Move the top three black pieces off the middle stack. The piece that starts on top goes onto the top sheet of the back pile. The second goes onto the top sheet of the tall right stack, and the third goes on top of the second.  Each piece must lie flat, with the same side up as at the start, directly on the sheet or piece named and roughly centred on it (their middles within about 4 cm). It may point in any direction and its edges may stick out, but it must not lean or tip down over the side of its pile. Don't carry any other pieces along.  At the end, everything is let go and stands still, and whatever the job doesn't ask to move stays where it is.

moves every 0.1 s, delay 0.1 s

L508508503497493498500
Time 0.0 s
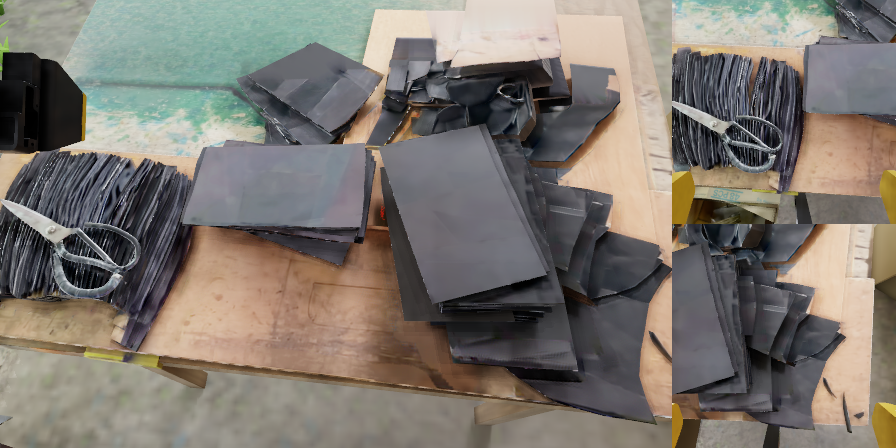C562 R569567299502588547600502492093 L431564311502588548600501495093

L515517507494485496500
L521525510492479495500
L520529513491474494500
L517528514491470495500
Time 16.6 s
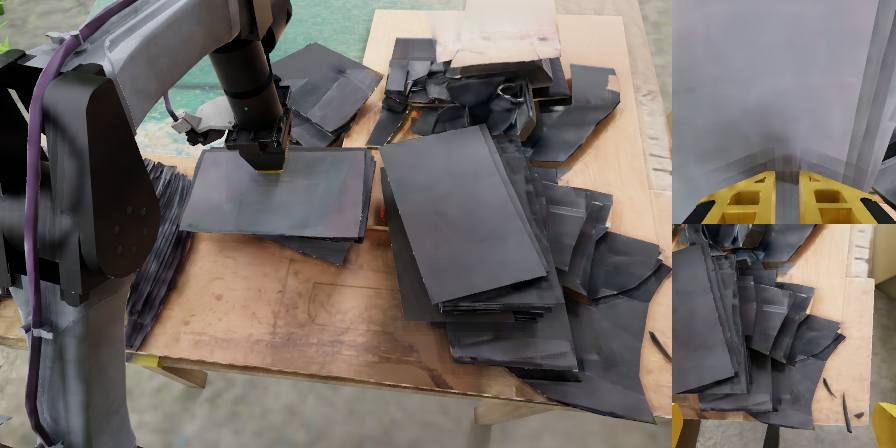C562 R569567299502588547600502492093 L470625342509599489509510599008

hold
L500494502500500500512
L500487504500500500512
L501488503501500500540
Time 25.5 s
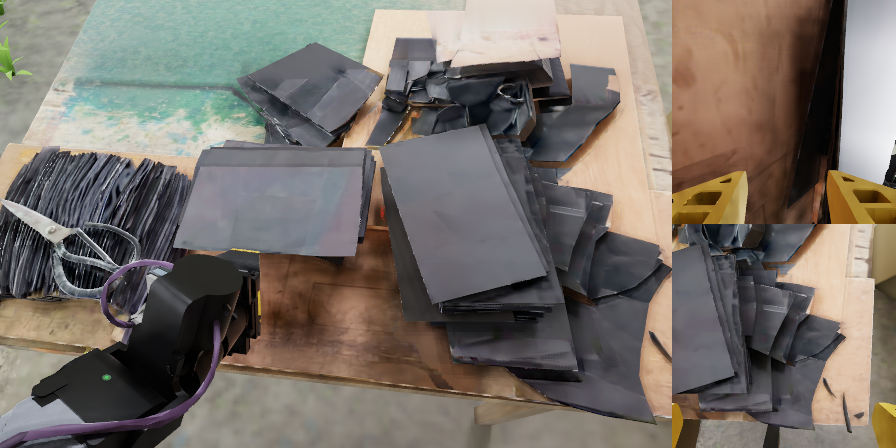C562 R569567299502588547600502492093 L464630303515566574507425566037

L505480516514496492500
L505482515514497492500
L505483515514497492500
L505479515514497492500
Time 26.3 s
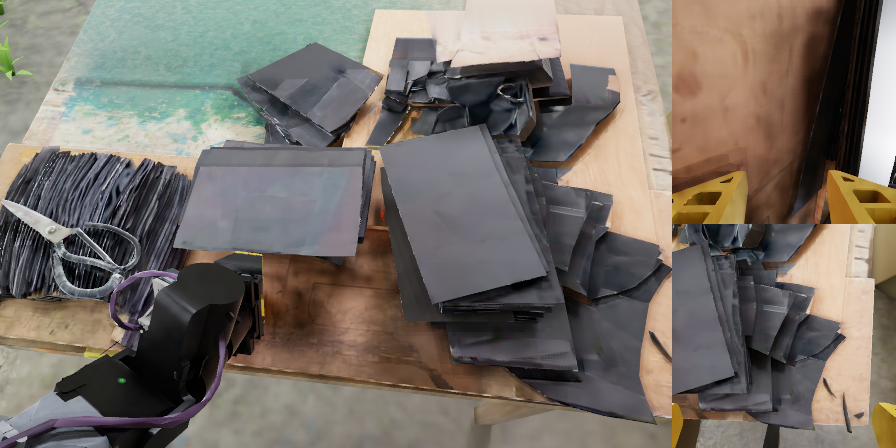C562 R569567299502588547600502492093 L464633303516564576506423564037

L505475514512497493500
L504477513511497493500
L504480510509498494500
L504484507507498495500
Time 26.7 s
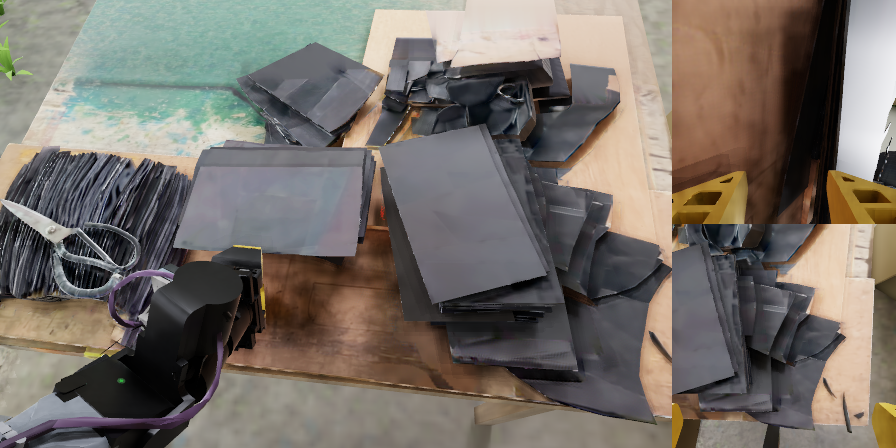C562 R569567299502588547600502492093 L464630305516559579503420560037

L503490504504499497500
L501496502
hold
hold
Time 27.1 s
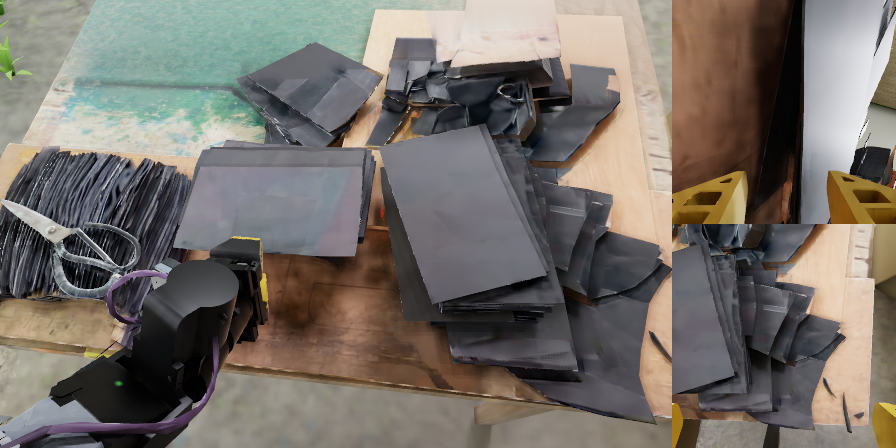C562 R569567299502588547600502492093 L465627307517555582499417555037

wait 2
L502500508
L503500515
L505500519
L508495522
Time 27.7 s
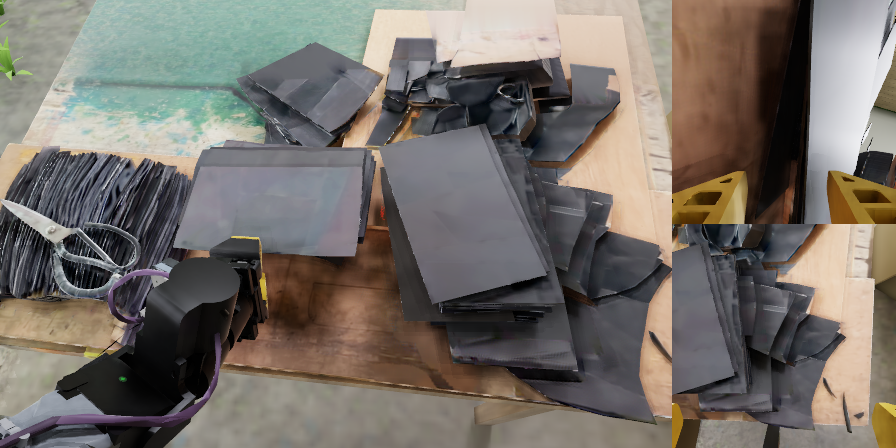C562 R569567299502588547600502492093 L464629308515556581499418557037

L511489520503504498500
L510489517503504499500
L509490511502504499500
L508490507501504500500
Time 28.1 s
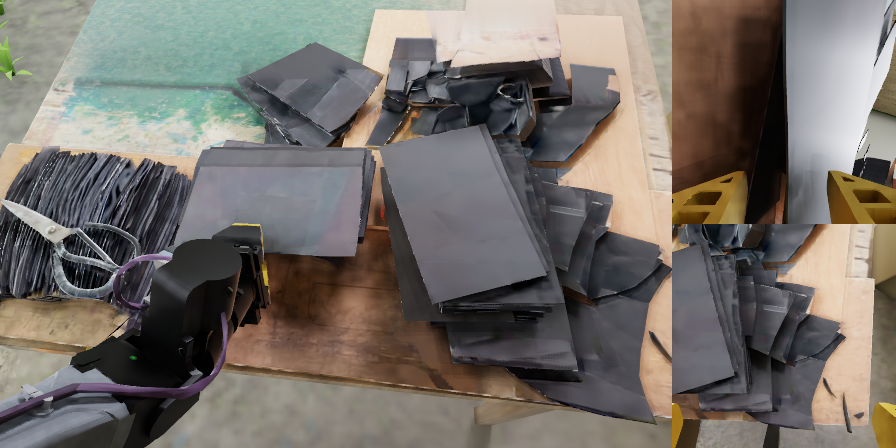C562 R569567299502588547600502492093 L465628312515555582498417556037

L507489505502504500493
L506489504502504500493
L505484504506503499488
L504480504509502499492
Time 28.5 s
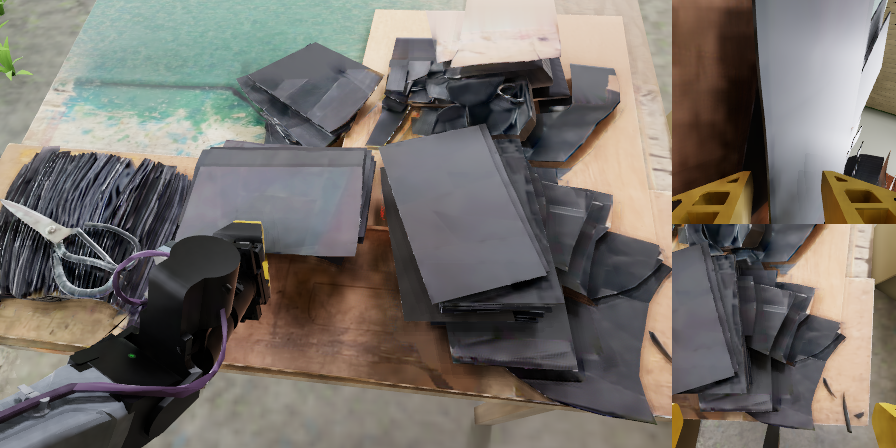C562 R569567299502588547600502492093 L465626313515553583497416554029

L503476506511502499487
L501474507513501500491
L499478506512500501489
L498481506510500501493
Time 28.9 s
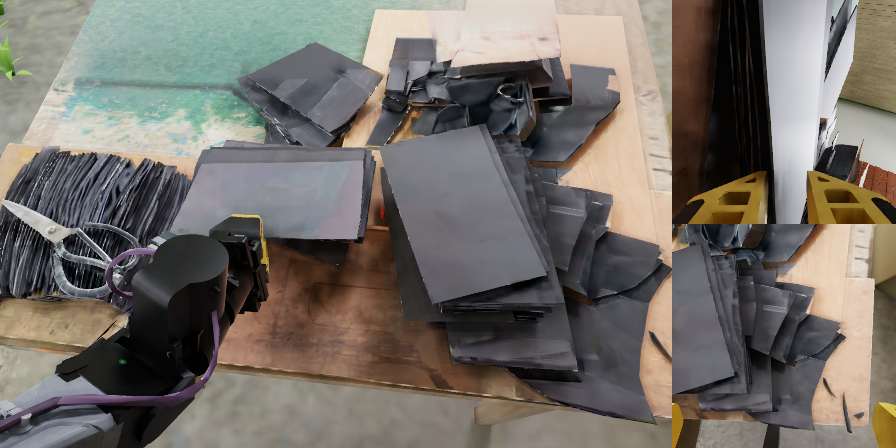C562 R569567299502588547600502492093 L466620314517544588495411546014

L499486504507500501488
L499488504505500502492
L502477517503500503500
L504467530501500504500
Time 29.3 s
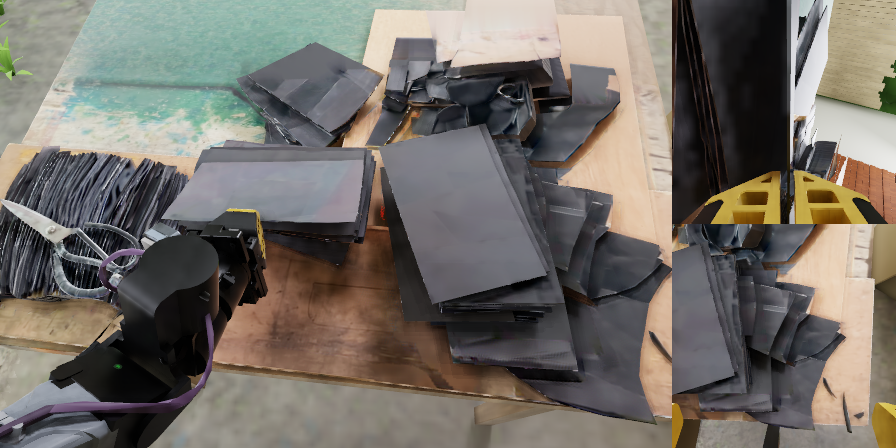C562 R569567299502588547600502492093 L465615315517538591494408539002

L508462542501500504500
L511469545500501504499
L512486540497503505499
L512496539495503506499
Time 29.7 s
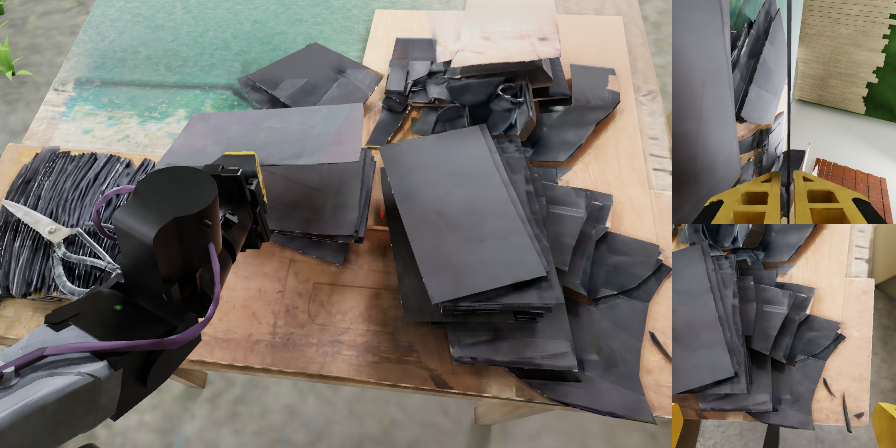C562 R569567299502588547600502492093 L467603328513533594493406534002

L513495541496503505499
L514493543498504504499
L513496544498504504499
L513500546498503504499
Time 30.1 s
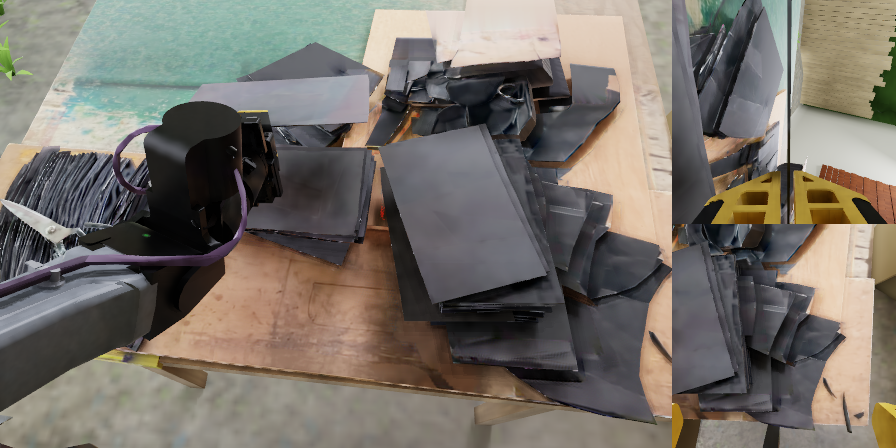C562 R569567299502588547600502492093 L469601341511535593495407536002

L513501546498503504499
L513505546499503503499
L512508546499503503499
L511510546499503503499
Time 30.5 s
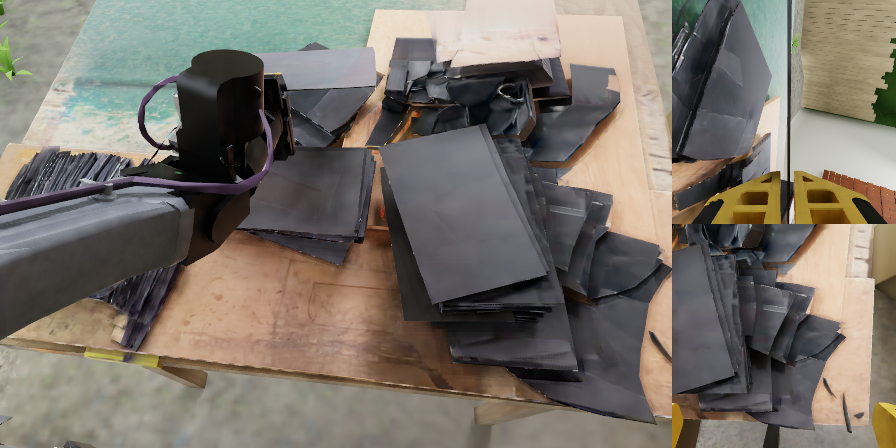C562 R569567299502588547600502492093 L472601354509536593496407536002

L511511543500503503499
L510510538501504503499
L509510532501504502499
L508508529501504502499
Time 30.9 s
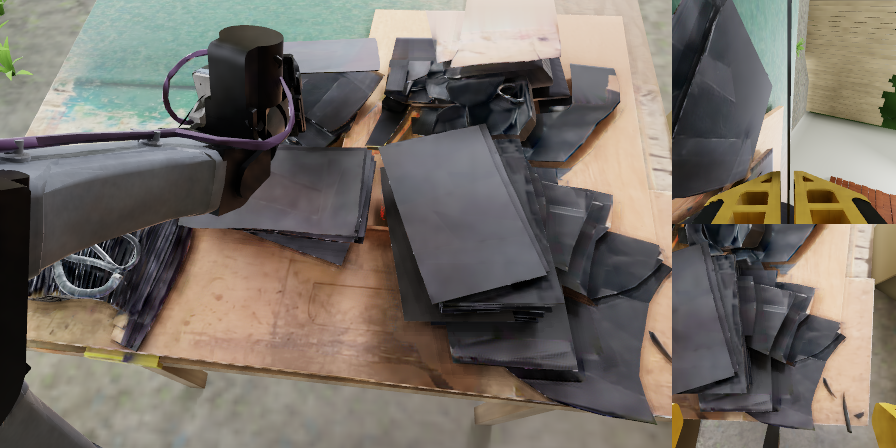C562 R569567299502588547600502492093 L474606366508538592498408538002

L507504526502503501499
L507501523503503501499
L506503517503503500499
L505505512502504500499
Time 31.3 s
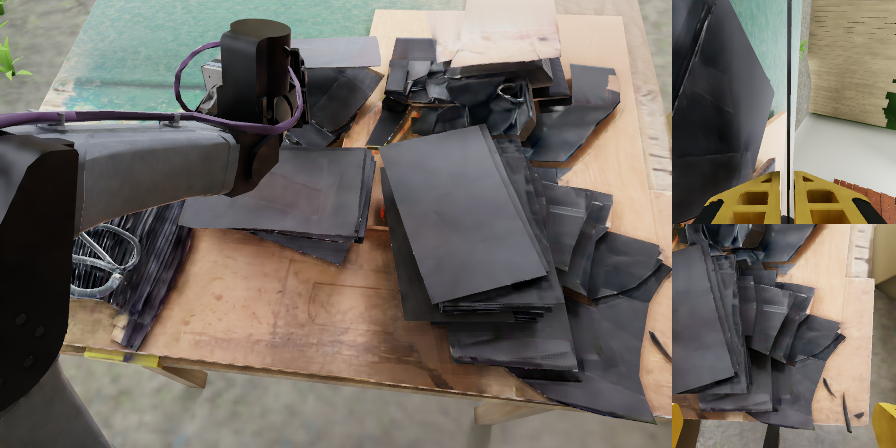C562 R569567299502588547600502492093 L475608371507539592499408539002

L505507510502504500499
L505507509502504500499
L505510509502503501499
L505510507501503501499
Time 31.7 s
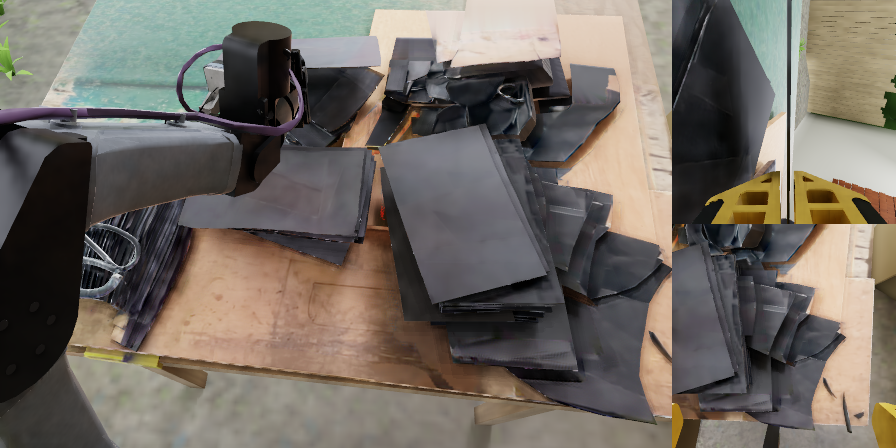C562 R569567299502588547600502492093 L475610372507538592499407538002

L504508507501503501499
L505506506501504501499
L505506506501504501499
L505506505501504501499
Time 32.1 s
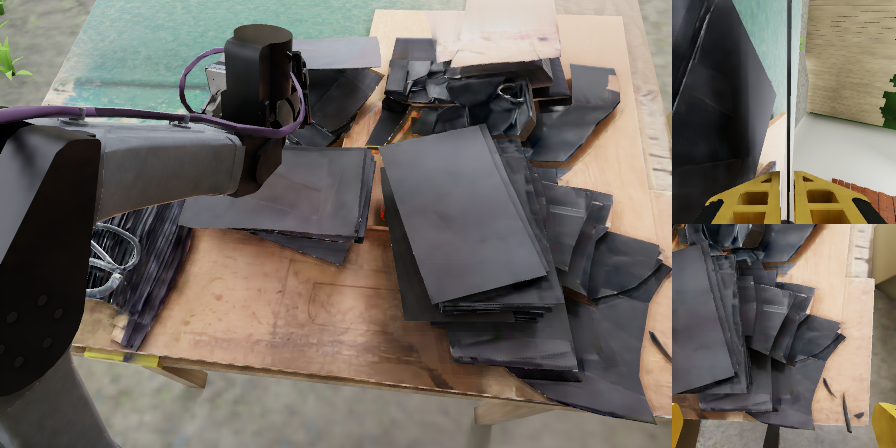C562 R569567299502588547600502492093 L475610373508537593499407537002

L505507505500504501499
L504506504500503501499
L502502504
L501497503
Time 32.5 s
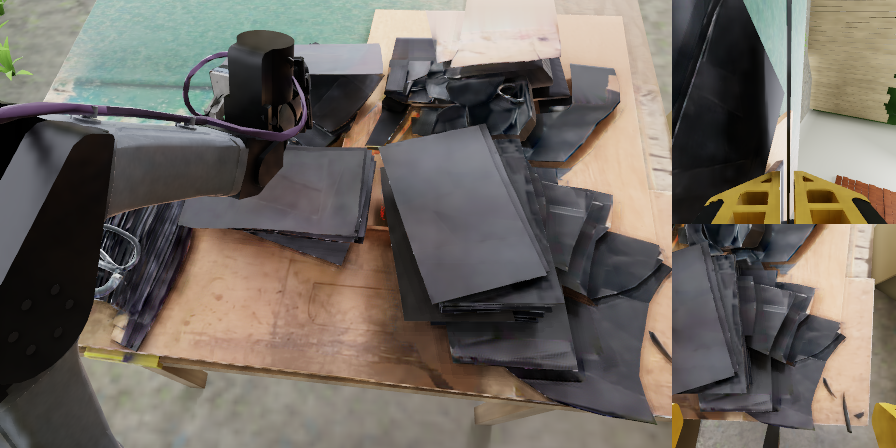C562 R569567299502588547600502492093 L476613373509538592501408538002

L501494503
L501494503
L501495502
L500497501
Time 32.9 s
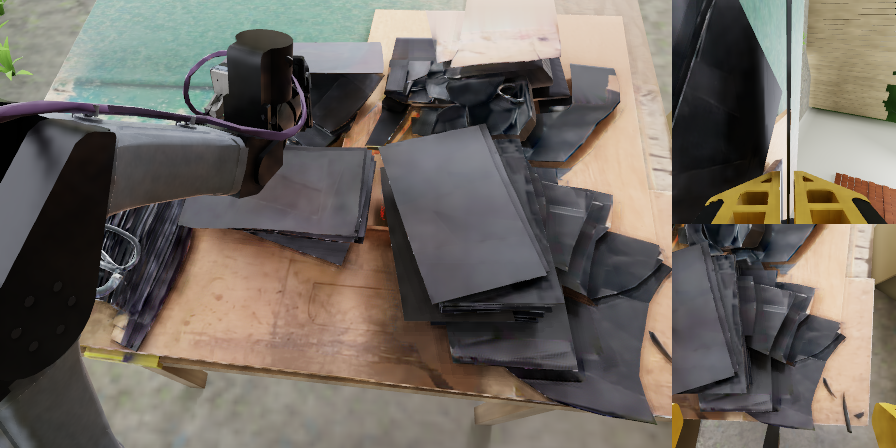C562 R569567299502588547600502492093 L476612374510537592501407537002

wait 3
L500505499
L500510499
L500513499
L500517498
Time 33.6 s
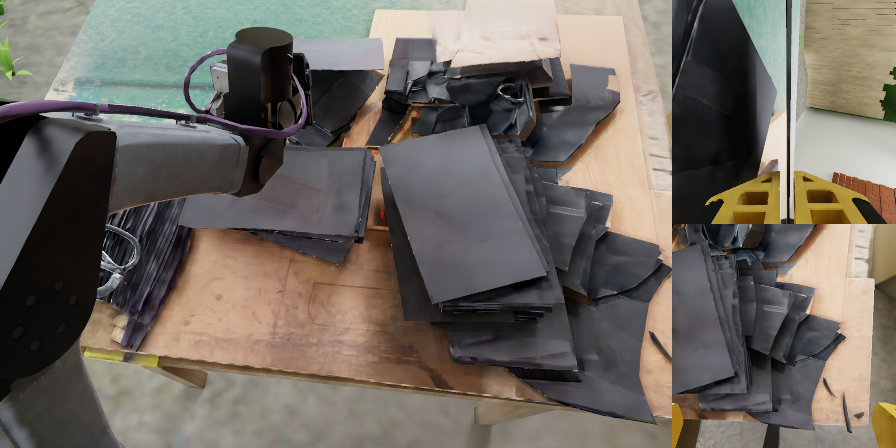C562 R569567299502588547600502492093 L476612374510536593501407536002

L499514498497500500514
L499510498496500500511
L499511497491500500518
L499515496487500501509
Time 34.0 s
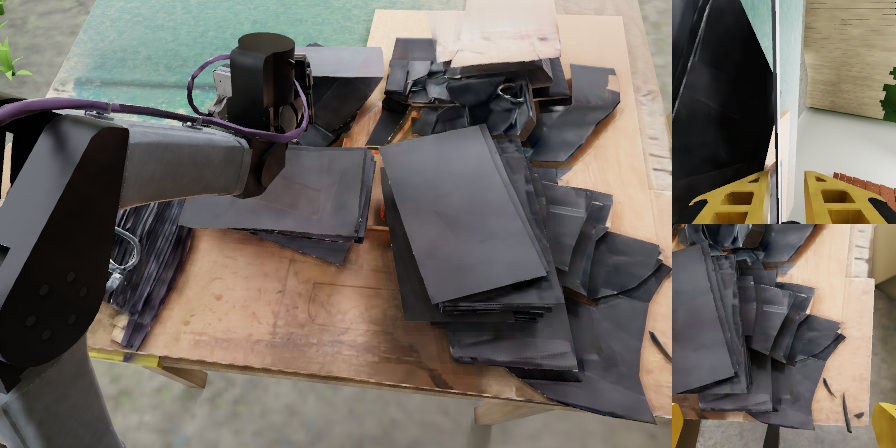C562 R569567299502588547600502492093 L476614375510536593501407536015

L499520495482500501514
L498526493479499501509
L497531491478499501507
L496534489479499501500
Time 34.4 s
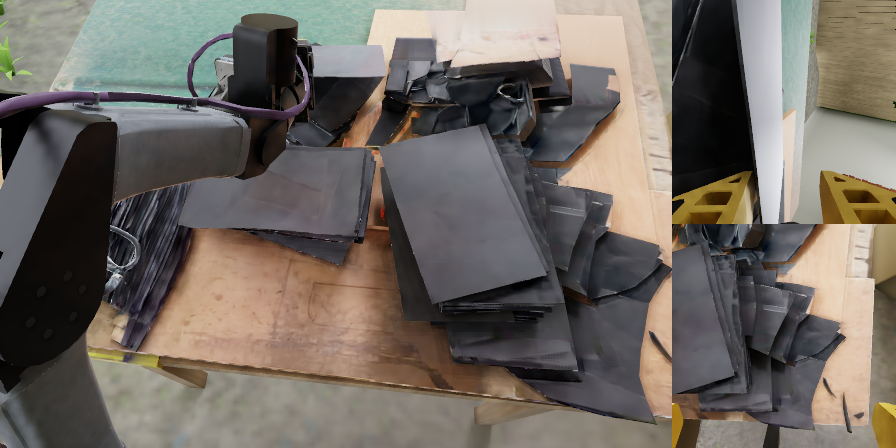C562 R569567299502588547600502492093 L477613377511543590501410543030

L495535482481499502500
L495532476483499502500
L495525471486499501500
L495518467489499501500
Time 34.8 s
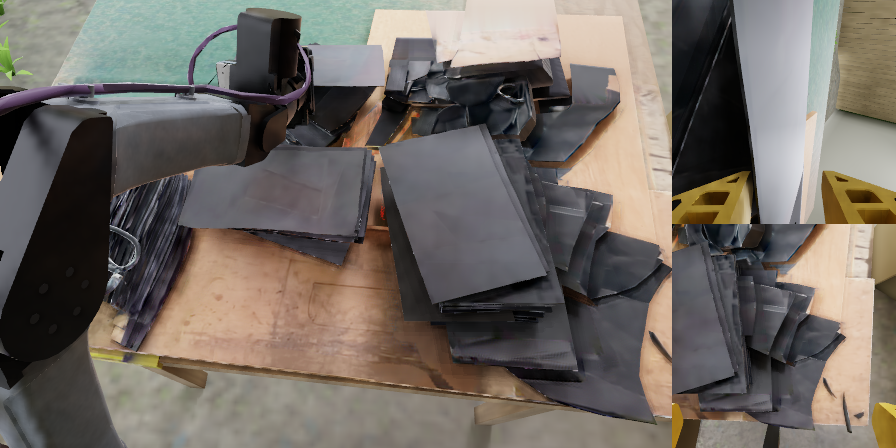C562 R569567299502588547600502492093 L477617376510552585502415552032

L495505463490499500500
L495487462493499500500
L496472468488500500513
L497471471481501500513
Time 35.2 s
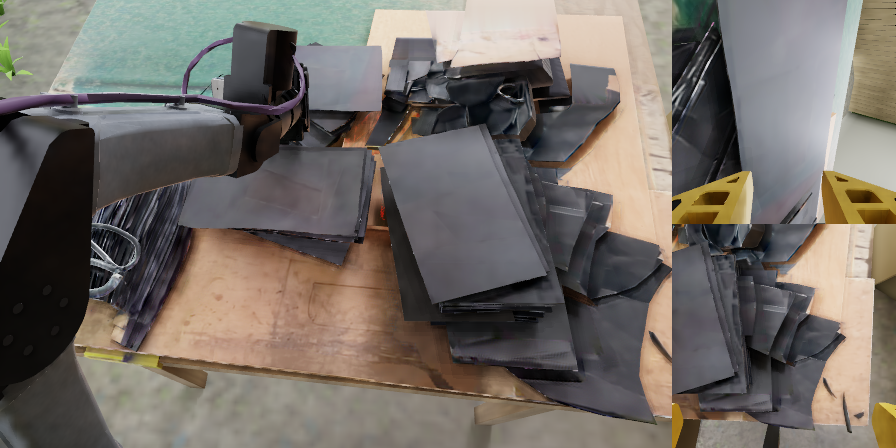C562 R569567299502588547600502492093 L475617370510557582502418557034

L498479470474502501540
L496484467470502502540
L493493456466503503533
L489498449464502503513
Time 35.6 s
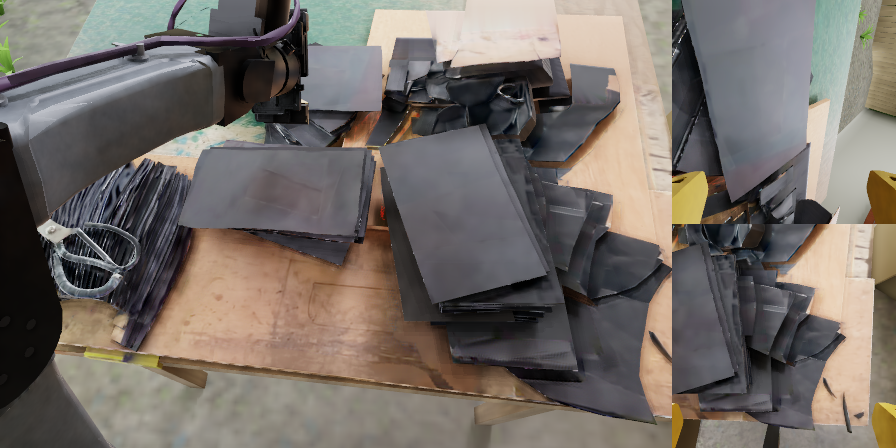C562 R569567299502588547600502492093 L477605368513567573504426567083

L485507444462502504506
L484515440461502504500
L484525439460502504500
L485534439459502505500
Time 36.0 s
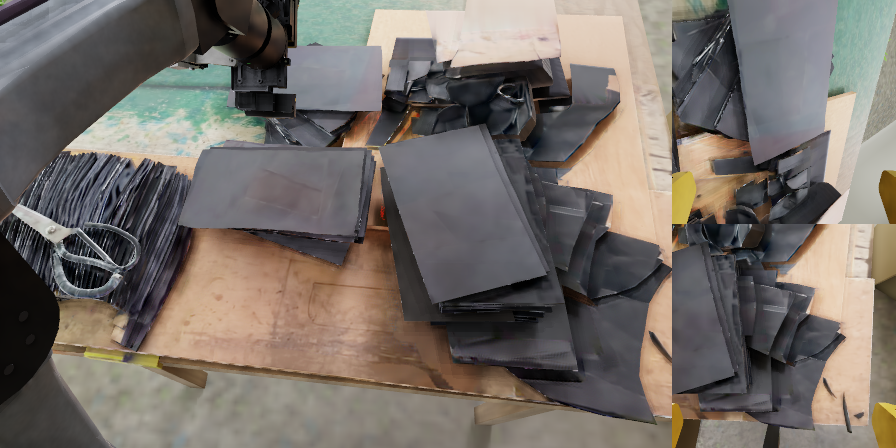C562 R569567299502588547600502492093 L475598361514581557507441581092

L485541440459503505500
L486541441459503505500
L486540445460504505500
L487538449461504505500
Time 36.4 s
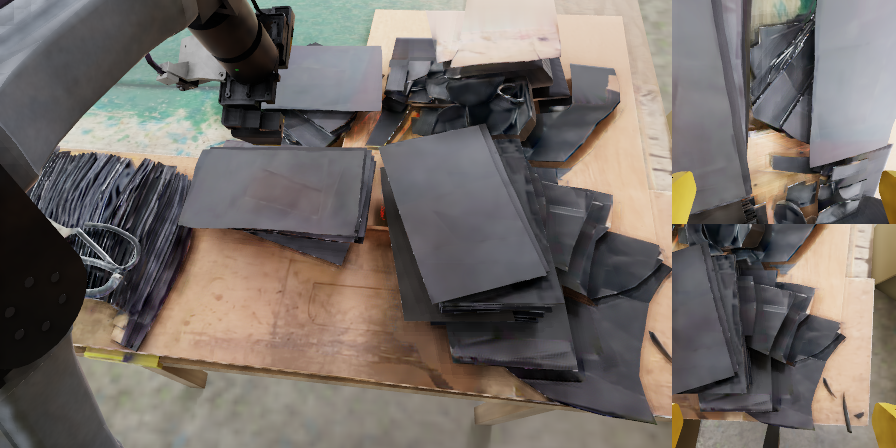C562 R569567299502588547600502492093 L472605353513594533510466593092

L489537455465503504500
L491534459469503504500
L492529463474502504500
L493523467477502503500
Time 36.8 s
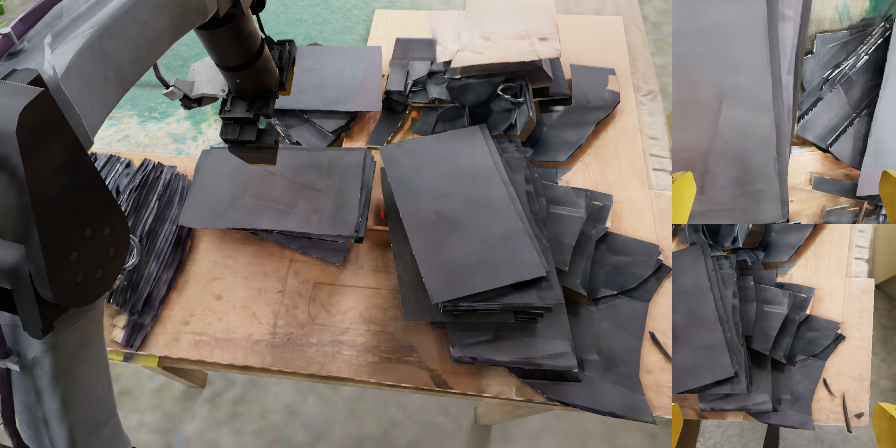C562 R569567299502588547600502492093 L471614350512598512513486598092

L493516469481501503500
L492514470483500503500
L492513470485500503500
L493515471485500503500
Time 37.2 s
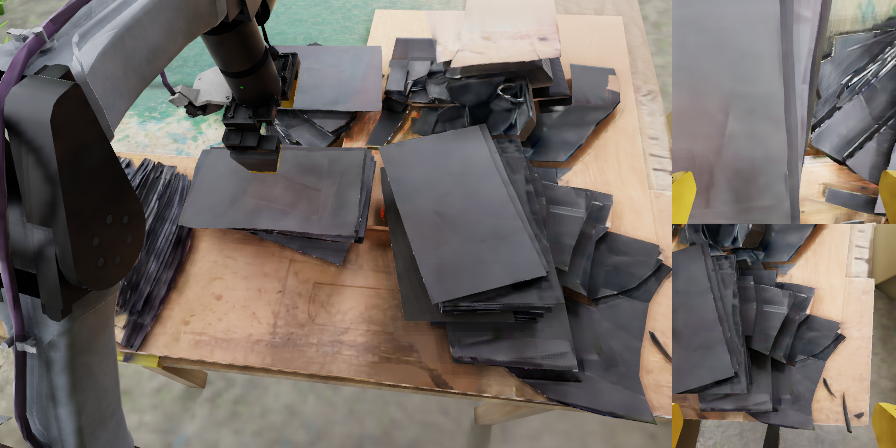C562 R569567299502588547600502492093 L471618350512599507515491599092

L493518471485500503500
L493521471485499503500
L492522471485499503500
L493520472486499503500
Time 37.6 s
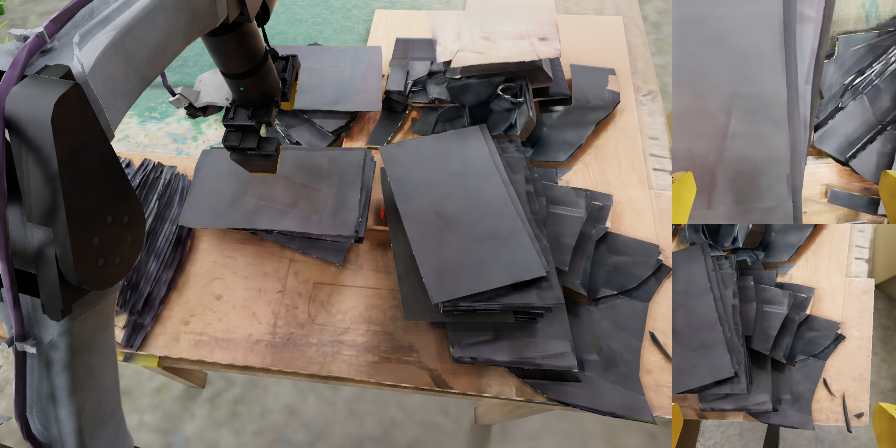C562 R569567299502588547600502492093 L471618349512599506515493599092

L493517474487499503500
L494515475488499503500
L494514475488499503500
L494513475488499503500
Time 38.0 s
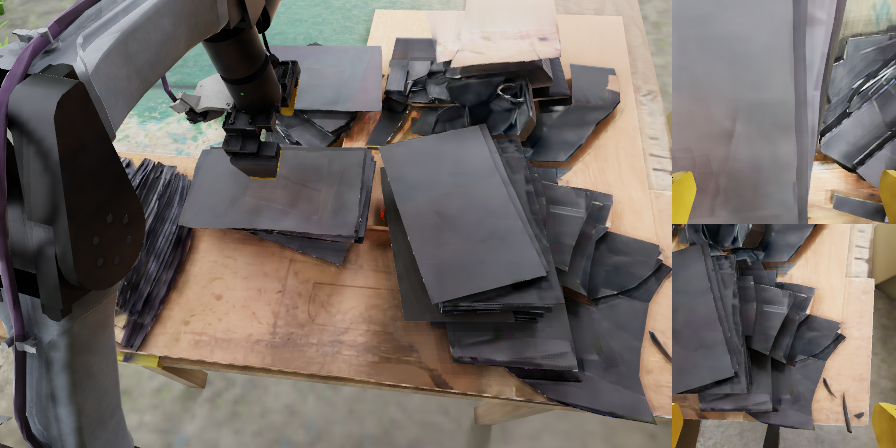C562 R569567299502588547600502492093 L471620348512599504515494599092

L494510478489499503500
L495506482491499502500
L496504484492499502500
L497503487493499502500
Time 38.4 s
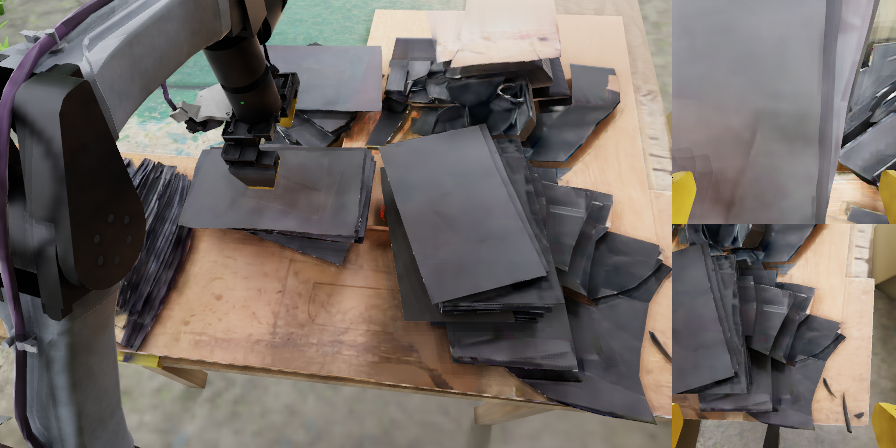C562 R569567299502588547600502492093 L470622345511599499515499599092

L498502491495500501500
L499501495
hold
L500498501
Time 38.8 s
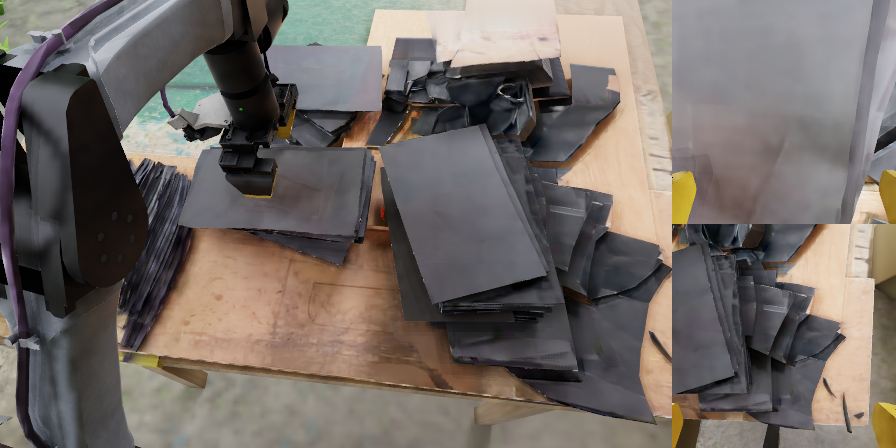C562 R569567299502588547600502492093 L469624342509599493515505599092

L500498502
L500498502
L500498502
L500498502
L500498502
L501498502
L501498502
L501498502
L501498502
L501498502
L501498502
L501498502
L500501500
L499503497499500500500
L499505495
L499507493497500501500
L498509491497500501500
L498509491497500501500
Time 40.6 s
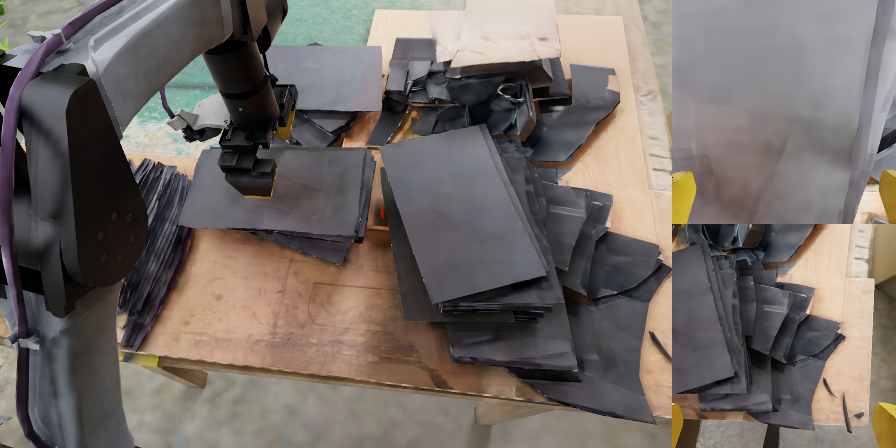C562 R569567299502588547600502492093 L469624342509599493515506599092

L498508492497500501500
L499505495
L499504496
L499504496
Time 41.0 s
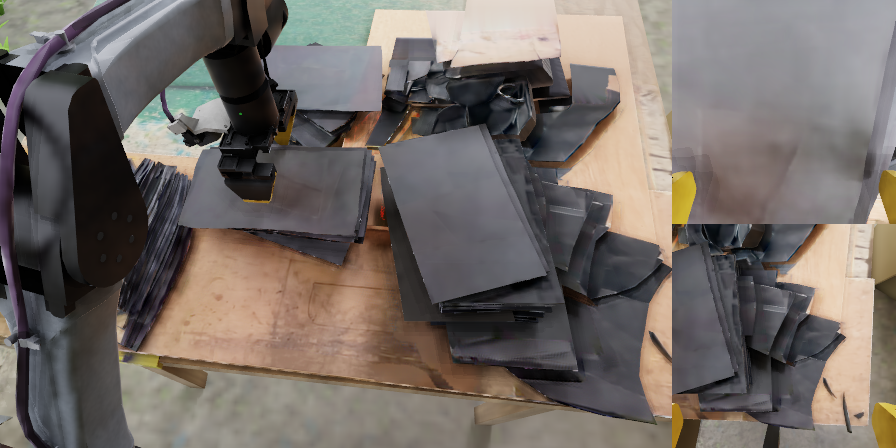C562 R569567299502588547600502492093 L469625341509599491515508599092

L499504496
L499503497
L500502499
hold
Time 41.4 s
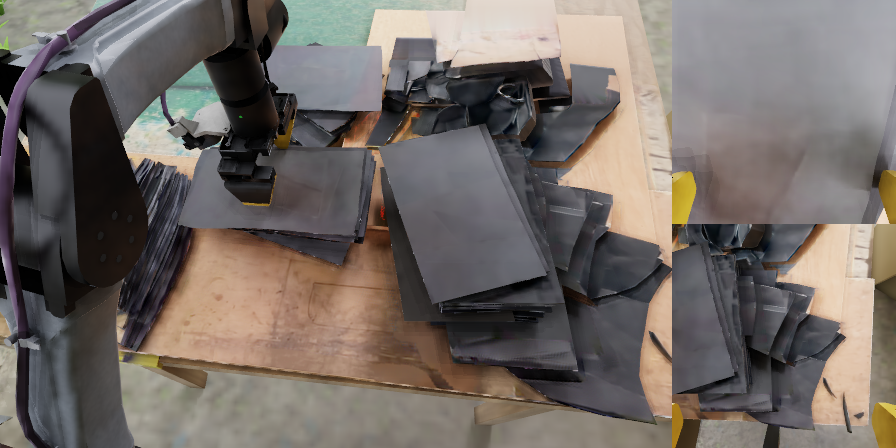C562 R569567299502588547600502492093 L468626340508599490515509598092

hold
hold
hold
L500500499500500500460
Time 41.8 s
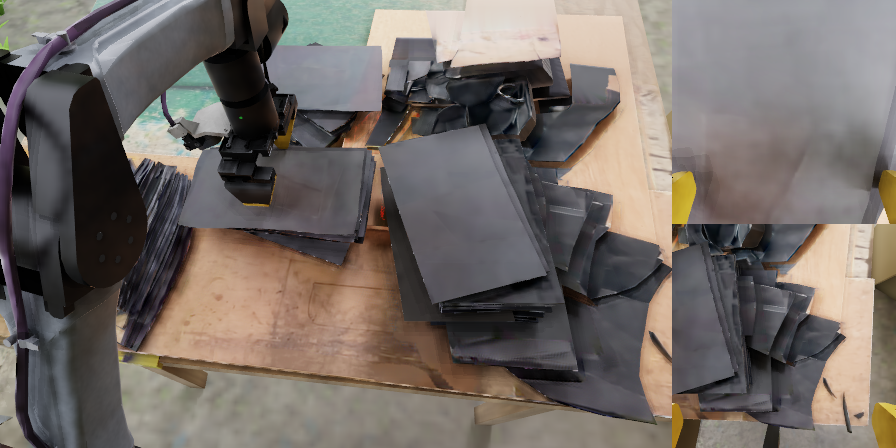C562 R569567299502588547600502492093 L468626340509599490515509598092

L500500499500500500460
L499499497499500501460
L499498496498500501460
L499498496498500501468
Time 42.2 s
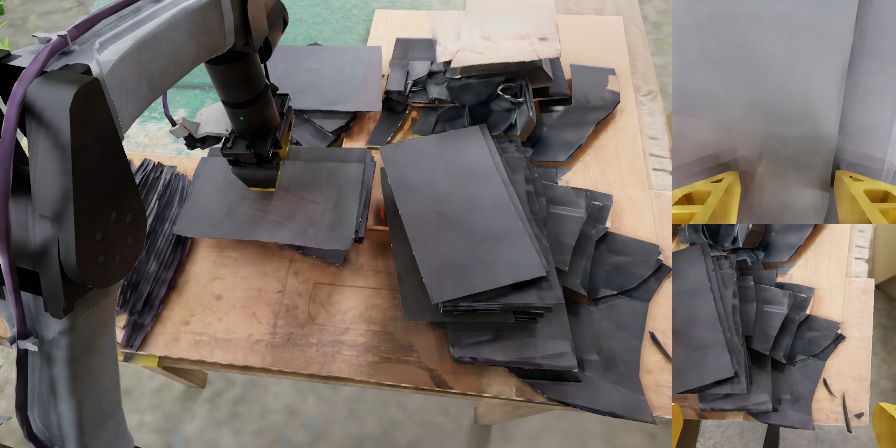C562 R569567299502588547600502492093 L469626341509599492515507599035

L499497497498499501488
L499498497
L499498498
L500498500
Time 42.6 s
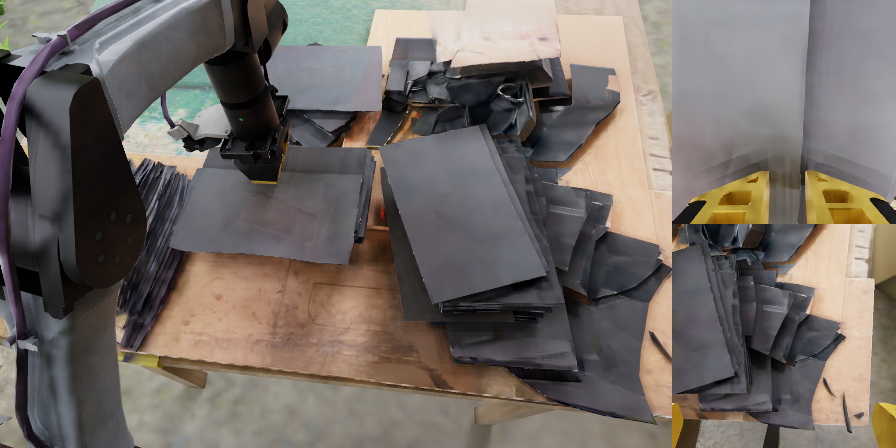C562 R569567299502588547600502492093 L468626339508599490514509599014

L500498502
L501498503
L501498504
L501498504
